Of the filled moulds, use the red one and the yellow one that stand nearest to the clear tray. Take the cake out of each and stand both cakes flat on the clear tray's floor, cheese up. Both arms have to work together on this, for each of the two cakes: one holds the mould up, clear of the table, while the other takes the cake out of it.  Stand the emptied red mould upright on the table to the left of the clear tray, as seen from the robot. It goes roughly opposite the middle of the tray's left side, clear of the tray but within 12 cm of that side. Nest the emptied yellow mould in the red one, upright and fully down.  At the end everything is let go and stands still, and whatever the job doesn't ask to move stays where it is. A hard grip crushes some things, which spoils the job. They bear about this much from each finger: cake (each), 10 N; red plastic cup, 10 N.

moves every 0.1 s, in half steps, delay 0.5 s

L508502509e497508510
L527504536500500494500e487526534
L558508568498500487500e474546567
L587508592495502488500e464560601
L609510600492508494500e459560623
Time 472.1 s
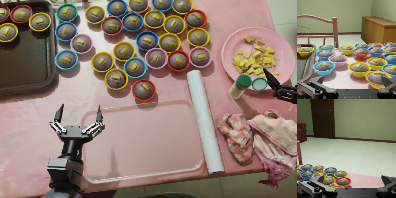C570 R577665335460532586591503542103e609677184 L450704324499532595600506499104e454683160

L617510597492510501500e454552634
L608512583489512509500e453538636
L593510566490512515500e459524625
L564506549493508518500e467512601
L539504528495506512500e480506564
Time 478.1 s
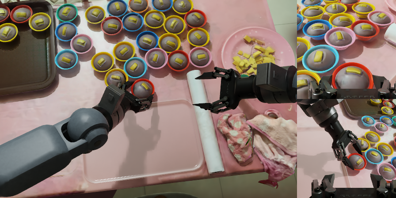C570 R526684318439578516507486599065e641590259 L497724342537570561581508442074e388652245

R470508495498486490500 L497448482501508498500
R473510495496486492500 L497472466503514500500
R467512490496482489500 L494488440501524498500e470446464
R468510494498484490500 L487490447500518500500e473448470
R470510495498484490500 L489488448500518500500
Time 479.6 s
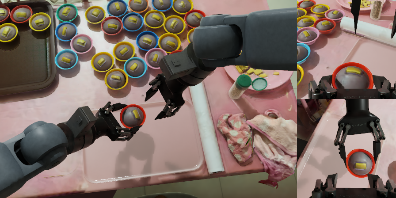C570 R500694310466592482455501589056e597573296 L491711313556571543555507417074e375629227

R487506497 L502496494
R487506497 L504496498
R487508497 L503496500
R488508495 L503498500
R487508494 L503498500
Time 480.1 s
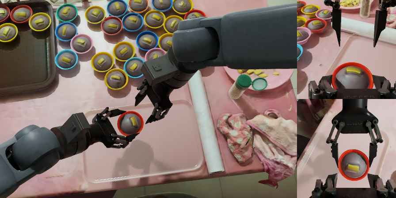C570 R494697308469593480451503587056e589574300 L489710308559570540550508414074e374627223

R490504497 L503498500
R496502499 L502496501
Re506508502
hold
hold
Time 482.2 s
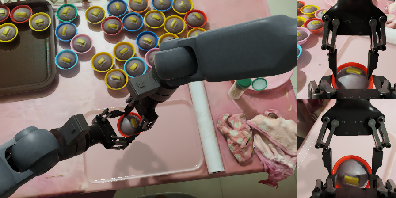C570 R486711305470593479451503587055e582586307 L489710307559570540550508413074e374626222

R500502500500500500495
R500500500
R500500500500500500508
hold
hold
R500490500
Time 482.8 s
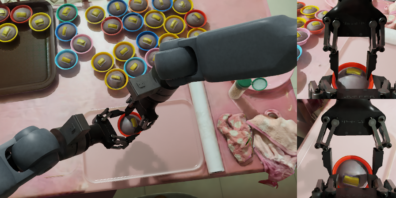C570 R486711305470593480451503587051e582586307 L490710307559570540549508413074e374626222

R498480499
R498462499
R498450499 L497502497
R497450503 L497502497
R497458503e518488491
R497476503e514500496 L496502499
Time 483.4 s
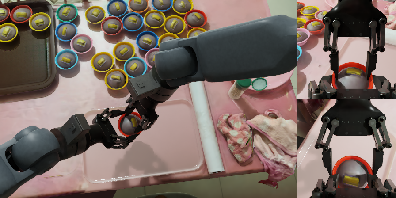C570 R486711305470593480451503587051e582586307 L490710307559570540549508413074e374626223

R497490503 L497502500
hold
hold
hold
L481502489
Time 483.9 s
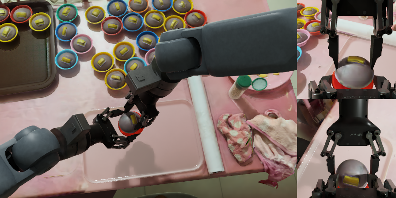C570 R486701305470593479451503587051e585581304 L490710307559570540549508413074e374626222

L461502478
L441504474499502502500
L437502473500506500500
L430504480
R511502491 L426506485499504502500
R518506481 L426508485499506502500
R523508473 L423506492502506501500
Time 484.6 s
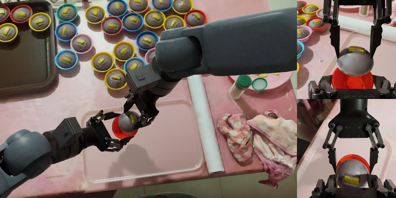C570 R486701305470593479451503587051e586581304 L485710304560570540549508413074e374623217

R517506480 L450506497
R519508477 L450506497502502501500
R526514472 L441504489500506500500
R534516463 L420508490499506502500
R522510474 L450504497
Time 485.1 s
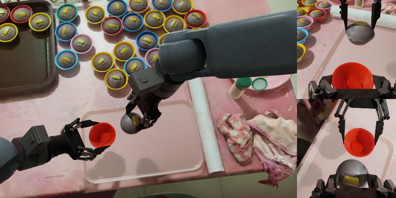C570 R488701303469593480451503587051e588581304 L468711298562570536544507410074e374616205

R516524482 L447504497502502501500
R514540483 L440504491502508501500
R521548476 L420510490500506503500
R513530482 L450504497
R506534490 L460518498
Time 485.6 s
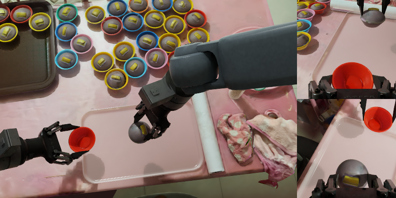C570 R494703297469593480451503587051e592582302 L454712296564570532539507408074e374613200

R500544497 L470528495500504500500
R502548494e493538515 L467536493
R501538496e495532512 L474528496
R500526497 L481522494500502500500
R500520500 L493520496
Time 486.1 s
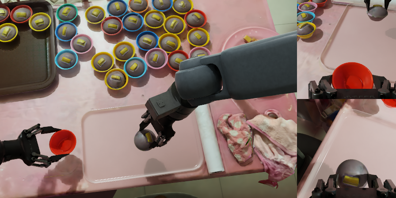C570 R497711294469593480451503587051e593586303 L441713294565570530535508407074e375612199

R500520497 L498520499
R500520497 L501518498
R500520497 L501518498
R501518498 L501518498
R501518496 L501518498
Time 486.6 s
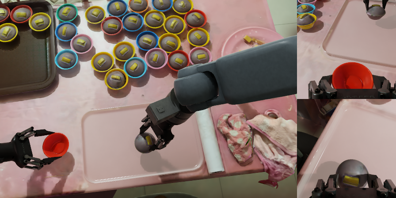C570 R497719294469593480451503587051e592592306 L435719293565570529534508406074e374613201

R501514496 L503514500
R501508496 L503508500
R501504498
R500504497
R500504497
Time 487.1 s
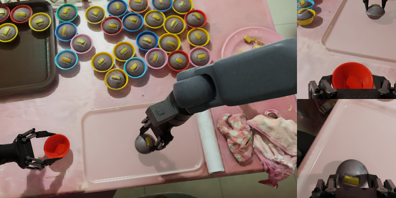C570 R497723294469593480451503587051e591594307 L435723292565570529533508406074e374615203

hold
hold
hold
R500500500500500500516 L501500498500500500514
R500500500500500500516 L501500498500500500511
R500500500500500500512 L500500500500500500507
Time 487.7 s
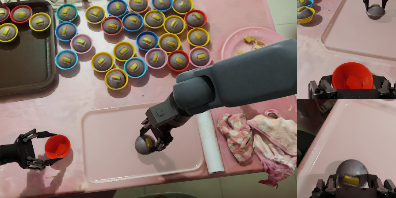C570 R497724294470593480451503587051e590595307 L435724292565570529533508406074e374615204

hold
hold
hold
hold
R500478500 L500478500
R500456500 L500458500
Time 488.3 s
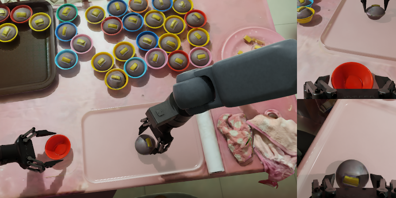C570 R497724293470593480451503587066e590595307 L435724292565570529533508406084e374615204

R507426504500500500487 L513442522502488501500
R516410506500500500487 L529444537502478501500
R528416513502500501491 L542462541501478498500
R535430514 L540484539501478498500
R538444511 L537494534501478498500
R533452510 L546496539500474497500
R532458509 L551498545500470497500
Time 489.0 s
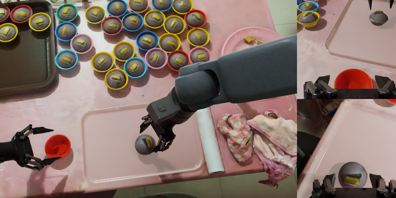C570 R498715294470593479451504587060e594589304 L436717295563571532539507408084e374613200

R518474507 L558498549500470497500
R506490502 L556498548498468499500
L558498549500468500500
L559498548501470498500
L558498546500470497500
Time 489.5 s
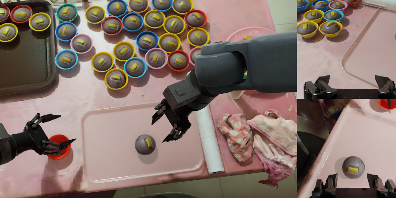C570 R506699297470593479451503587054e604579296 L444714307553570547560508420084e374613200

L555500547498468499500
L555498549498468499500
L553496545500472497500
L536496528501482498500
L527498523501484498500
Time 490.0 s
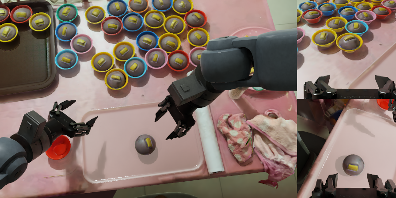C570 R508697297470593480451503587054e606578294 L456714324534570562583508445084e374621213

L523500525500484500500
L528498526500486500500
L517500523500488500500
L514500514500492497500
L509500511498492499500
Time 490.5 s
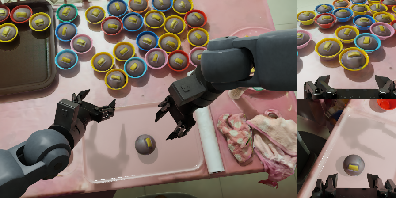C570 R508697297470593480451503587054e606578294 L465714334520570568593508464084e376631228

L508500512500492500500
L512498513501492498500
L508502512500492500500
L508500512500494500500
L508500509500494500500
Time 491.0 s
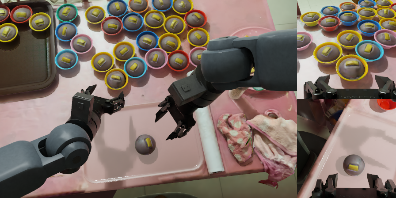C570 R508697297470593480451503587054e606578294 L469714339513570570596508474084e380637238

L503500505
hold
hold
hold
hold
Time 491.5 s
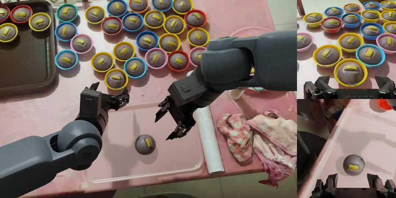C570 R508697297470593480451503587054e606578294 L471714342508570571598508481084e382641243

L497516513
L495530527
L497540537
L498544540
L499540536
L498532530
L500518516500500500495
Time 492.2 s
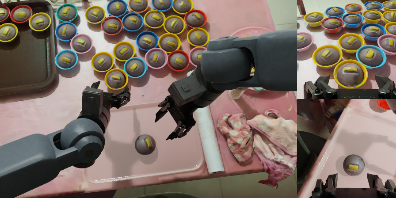C570 R508697297470593480451503587054e606578294 L472716344508570571598508482084e384643245

L499506504500500500495
L500502500500500500495
L500500500500500500495
L500500500500500500495
L500500500500500500495
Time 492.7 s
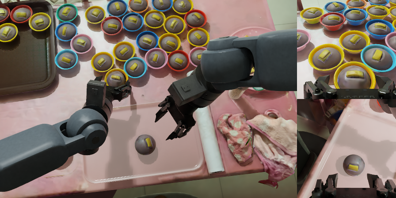C570 R508697297470593480451503587054e606578294 L472724352508570571598508482084e387646249

L500500500500500500495
L500500500500500500495
hold
hold
hold
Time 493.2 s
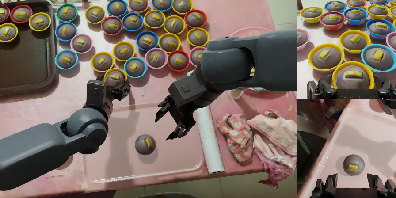C570 R508697297470593480451503587054e606578294 L472725352508570571598507482076e387647250

L500500500500500500508
hold
L500476497
L498452496
L497434482503512500500
L494434464503522500500
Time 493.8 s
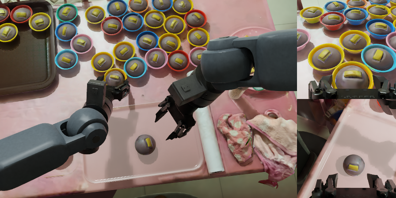C570 R508697297470593480451503587054e606578294 L472725352508570571598507482074e387646249

L490456468500516500500
R485500506 L495476459500522500500
R471498509 L494488440500534500500
R447496516 L479494429500536503500
R432494521 L483494430500536500500
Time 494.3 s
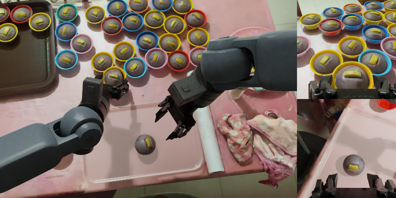C570 R508697297470593480451503587054e606578294 L472717349511570570597507477074e384642246

R455496517 L490496460500520500500
R455496519 L486496464500518500500
R441496520 L495490451501530498500
R445496516 L481496460502522501500
R446496517 L485496461502520501500
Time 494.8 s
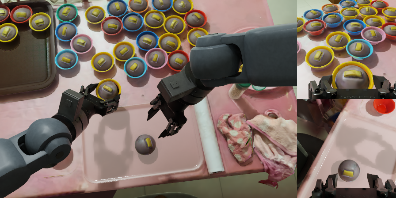C570 R501696299470593479451504587054e601578297 L470712335530570565587508452074e376630230

R436496519 L489494448500528500500
R446494517 L484496460499522502500
R450498515 L483496465502522501500
R447502510 L488494456503526500500
R451502505 L480498462500520500500
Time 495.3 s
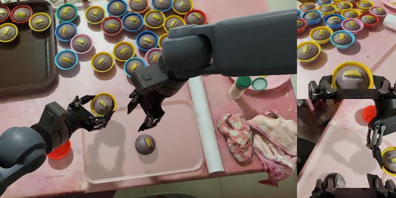C570 R488695303470593479451503587054e589579302 L469711323543570557575507434074e374623217

R462508505 L488496474499514502500
R469512500e478526513 L490496481502512501500
R473512495e484526513 L493496484502510501500
R475510495 L490498487500508500500
R481506497 L495498490
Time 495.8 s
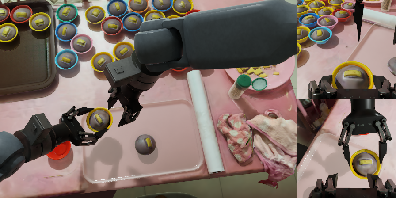C570 R475695306470593479451503587054e578581306 L467710310555570545557507418074e373618209

R487506497 L494498500
R487506497
R484508494
R484508494
R488508495
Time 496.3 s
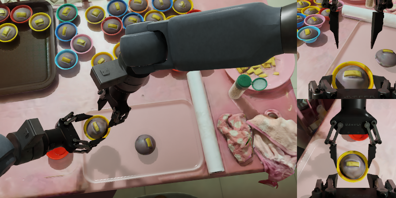C570 R469697305470593479451503587054e573585308 L465710304559570539549507413074e374617206

R491504498
R496500499
Re503510503
Re503510503
hold
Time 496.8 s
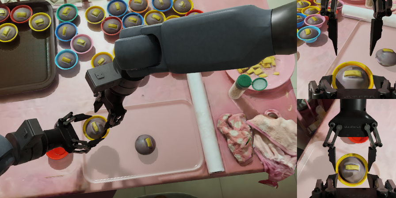C570 R466699305470593480451503587054e570586309 L465710304560570539549507413074e374616206

hold
hold
R494514498
R488528495
R485546493
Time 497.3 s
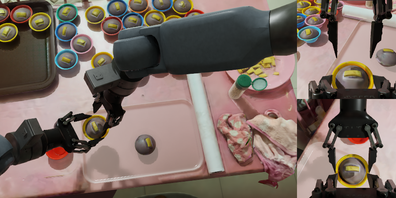C570 R466699304470593480451503587054e570588309 L465710304559570540549507413074e374616206

R485554493
R488546492
R490532494
R494516498e499524504
R500508497e503518503
hold
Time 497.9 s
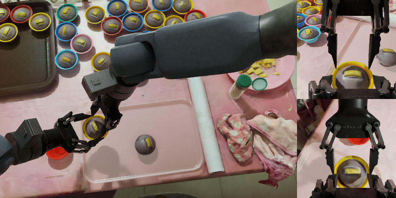C570 R463705303469593480451503587054e568591310 L465710304559570540549507413074e374616206

hold
R501502498500500500495
R501502498500500500495
R501502498500500500495
hold
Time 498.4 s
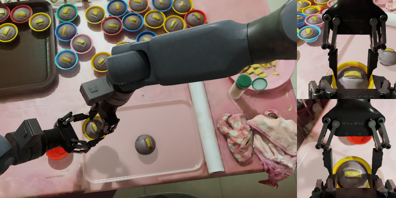C570 R461710302469593480451503587054e566596312 L465710304559570540549508413074e374616206

hold
hold
hold
hold
R500490500
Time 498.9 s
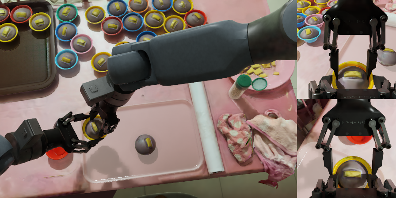C570 R461711302469593480451503587051e566596312 L465710304559570540549508413074e374616206

R500480500
R500462500
R499450502
R496450505
R496458505
R497476503
R496488505
R497496503
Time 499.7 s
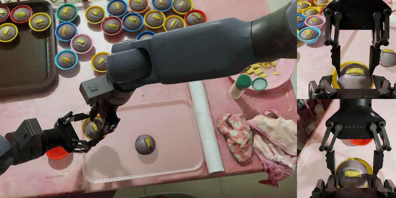C570 R462706302470593479451504587051e567594311 L465710304560570540549508413074e374616206

R497496503
R497496503
R497496503
R497496503
R497496503
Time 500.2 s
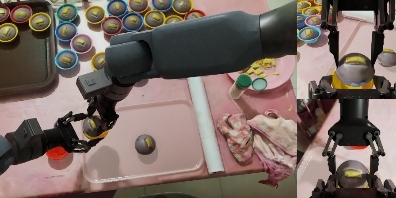C570 R462700302470593480451503587051e568590310 L465710304559570540549508413074e374616206

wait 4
L481500489
L460500476
L438506471499502502500
L432510472499508502500
L428512476500508500500
R511506491 L426516479500508500500
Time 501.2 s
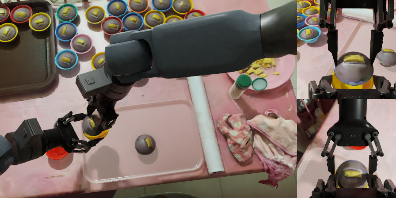C570 R461700302469593480451503587051e568590310 L465710304560570539549508413074e374616205

R520512480 L426520479499512502500
R528516474 L428520483500512503500
R528542476 L434516488500510503500
R525564479e499526507 L444514489500510500500
R520554483e495520506 L465510494
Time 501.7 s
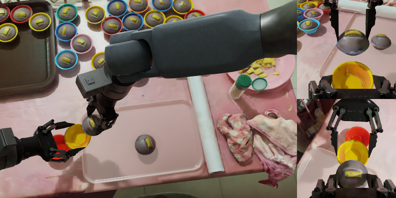C570 R461700302469593480451503587051e568590310 L451711297562570536543508410074e375612199

R511546491 L483506499
R503548497
R504552498
R503542500
R503528500
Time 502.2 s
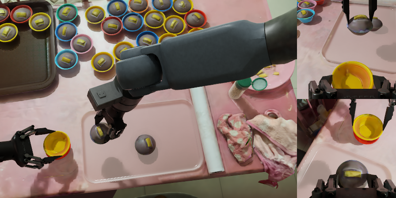C570 R466708298469593480451503587051e571593311 L436715293565570529533508406074e375612199

R503524500
R502522501e502528504
R503522500e505530504
R501518498
R502516501
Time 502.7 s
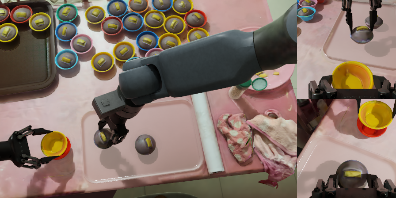C570 R467718297469593480451503587051e569599312 L435715292565570529533508406074e375612199

R502518501
R503516500
R503512500
R502506501
R503504500
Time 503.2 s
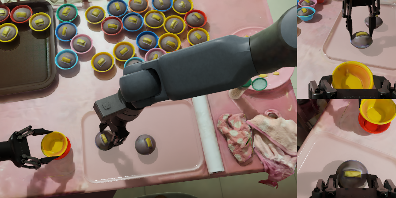C570 R467722297469593479451503587051e569604313 L435715292565570529533508406074e375612199

R503504500
R503504500
R501504498
hold
hold
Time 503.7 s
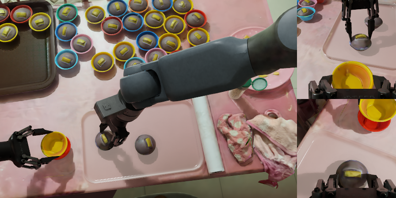C570 R467724297469593480451503587051e569605313 L435715292565570529533508406074e375612199

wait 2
R500500500500500500516 L500516500
R500500500500500500516 L500534500
R500500500500500500512 L501540498
L500534497
L498520499
L501508498
